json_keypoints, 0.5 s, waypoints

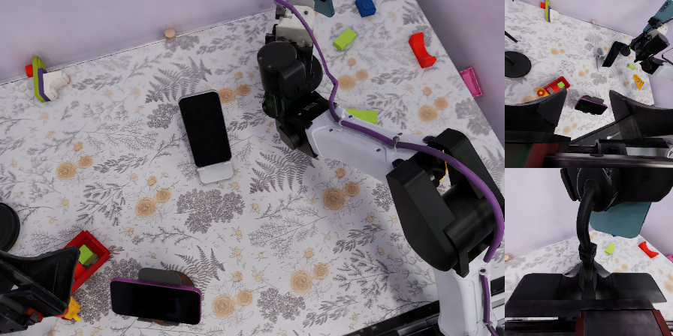R 589 -234 126, 86 -49 -17, -48 -87 9, 17. L 290 226 265, 82 -36 -45, -15 -89 43, 89. Camera 150 -6 772, 32 -10 -94, -31 -95 0
{"right": {"points": [485.9, -176.1, 146.1, 597.5, -218.5, 124.5, 580.1, -250.4, 127.6]}, "left": {"points": [191.4, 268.7, 318.6, 281.1, 177.3, 287.9, 297.9, 274.0, 241.4]}}

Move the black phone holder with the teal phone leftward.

{"right": {"points": [490.3, -171.8, 115.0, 601.1, -218.5, 107.6, 591.8, -236.2, 107.0]}, "left": {"points": [191.4, 268.7, 318.7, 281.1, 177.3, 288.0, 298.0, 274.0, 241.5]}}
